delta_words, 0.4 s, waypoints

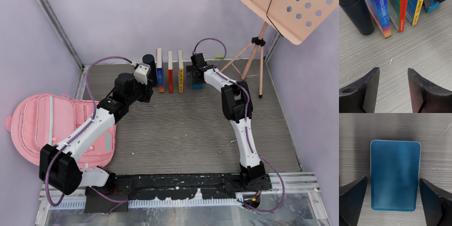R 123 932 758, -3 77 64, 100 -1 7, 75. L -124 723 547, 39 44 81, 90 1 -44, 38. Camera 964, -3 86 51, 100 4 0

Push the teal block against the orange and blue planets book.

R right 3 near 3 tipnear 1 cw 2 open 5 L right 0 open 1
